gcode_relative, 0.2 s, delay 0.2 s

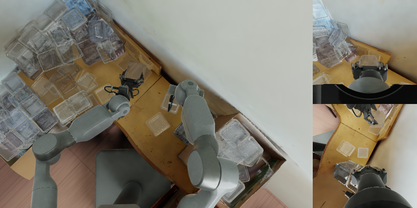R 549 -323 236, 8 -8 -99, 95 -29 10, 0. L 722 -67 134, 77 -19 -61, -21 -98 4, 86. Camera 346 -172 1479, 14 -1 -99, -2 -100 0

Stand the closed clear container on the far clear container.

T2 G91 G1 X-13.3 Y-14.9 Z0.3 A-0.2 B-0.1 C-2.1 S82.8
